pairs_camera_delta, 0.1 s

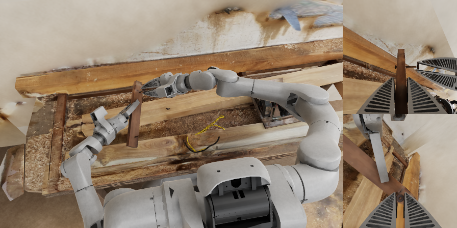R -117 -108 1154, -77 6 64, -32 -90 -29, 16. L -167 -46 1170, 48 -59 65, 67 -23 -70, 27. Camera 1203, 0 -51 -86

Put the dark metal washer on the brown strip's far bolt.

R: position x=-1 y=+2 z=+2 rotation rx=+0.0 ry=+0.0 rz=-0.1 grip=-5 | L: grip=-27
